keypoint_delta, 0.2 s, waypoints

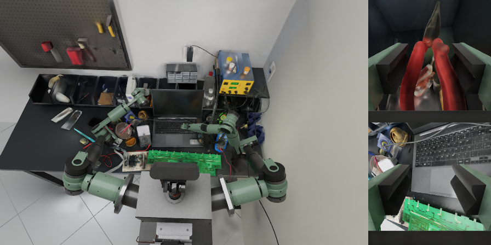R 38 1080 580, -55 73 41, 82 56 9, 44. L -243 1199 960, 8 76 65, 99 0 -12, 45. Camera 1294, 2 87 50, 100 -2 0

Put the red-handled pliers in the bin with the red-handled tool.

R500500500496497499503503500 L500506503456502503545502493
